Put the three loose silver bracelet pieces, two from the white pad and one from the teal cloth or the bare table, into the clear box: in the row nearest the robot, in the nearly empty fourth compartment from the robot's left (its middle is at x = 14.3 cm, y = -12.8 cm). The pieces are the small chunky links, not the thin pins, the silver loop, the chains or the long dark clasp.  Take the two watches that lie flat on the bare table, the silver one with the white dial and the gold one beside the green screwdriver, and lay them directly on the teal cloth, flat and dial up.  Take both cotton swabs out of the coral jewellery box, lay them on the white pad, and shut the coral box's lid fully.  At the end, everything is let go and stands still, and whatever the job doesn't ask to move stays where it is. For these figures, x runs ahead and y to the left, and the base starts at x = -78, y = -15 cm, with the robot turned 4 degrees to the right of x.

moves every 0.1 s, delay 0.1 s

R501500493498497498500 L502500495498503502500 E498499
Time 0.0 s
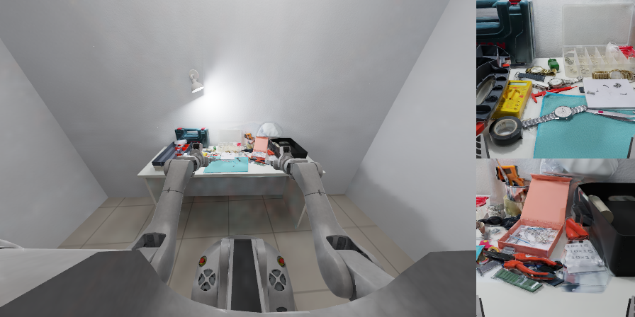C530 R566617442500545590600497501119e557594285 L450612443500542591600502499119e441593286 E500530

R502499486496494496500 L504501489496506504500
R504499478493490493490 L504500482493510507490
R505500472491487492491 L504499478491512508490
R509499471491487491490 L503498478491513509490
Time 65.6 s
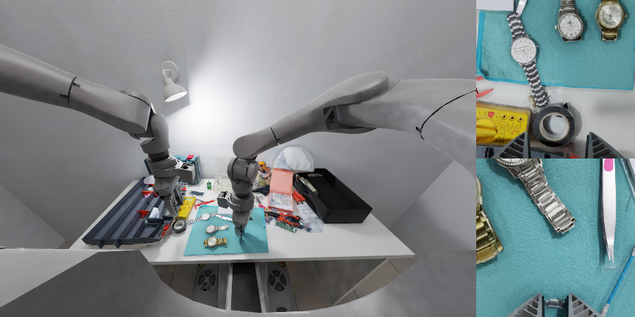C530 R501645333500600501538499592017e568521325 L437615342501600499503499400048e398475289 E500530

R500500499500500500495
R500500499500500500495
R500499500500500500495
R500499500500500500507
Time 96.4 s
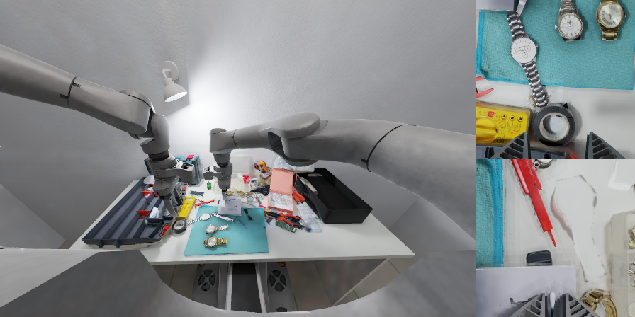C530 R480642383500599511502489599013e536539319 L437615342501600499503499400048e398475289 E500530

R499501499
hold
hold
hold
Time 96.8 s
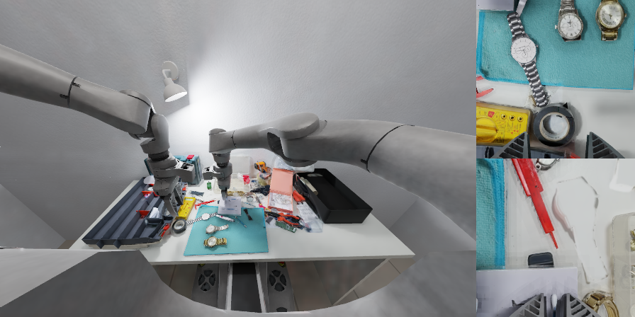C530 R480642382500599511502489599015e536539319 L437615342501600499503499400048e398475289 E500530

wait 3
R499492499
R500484498
R503467498
R506455499
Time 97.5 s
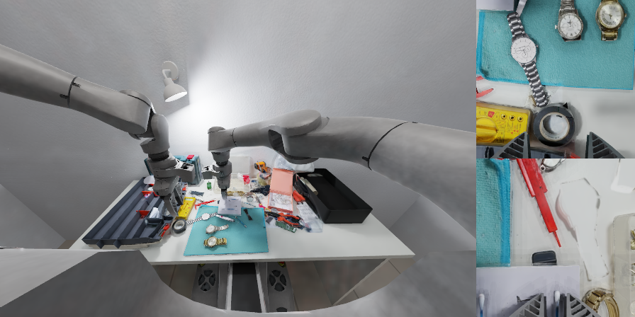C530 R480638381501599511502489599015e537536320 L437615342501600499503499400048e398475289 E500530

R519462506502502500507
R530475510503503500507
R533482511503504500500
R534486510503505500507
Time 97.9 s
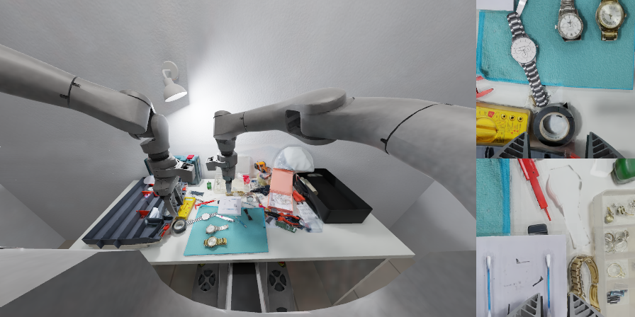C530 R488627382501599513504487599021e547527324 L437615342501600499503499400048e398475289 E500530

R535488511503505500507
R535490511503504500500
R534489511503504500507
R535489510503504500507
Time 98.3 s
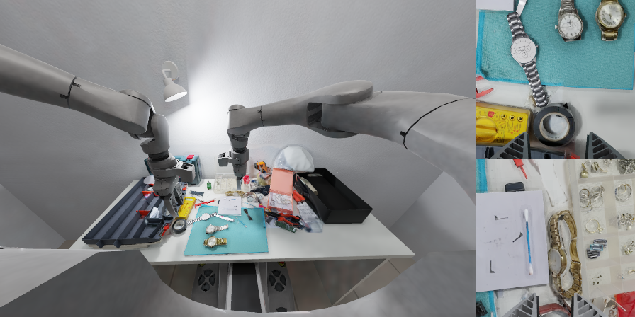C530 R502623386503598517509483598028e559524326 L437615342501600499503499400048e398475289 E500530

R534489510503504500500
R534489510503504500508e527483498
R535489511503504500507e526481497
R533486515504503500500
